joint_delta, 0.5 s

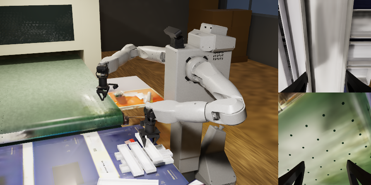R joints -86 -63 92 110 4 14 86, 525 -251 193, 0 0 -100, 48 88 0, 62. L joints 58 80 -78 -128 4 47 66, 380 289 92, 0 -9 -100, -100 -2 0, 54. Torso joints -450. Base. Camera 882 1662 936, -29 -89 -34, -95 31 0

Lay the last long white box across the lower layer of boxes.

R500500500500500500500499 L467533485480512489443497 B500500500
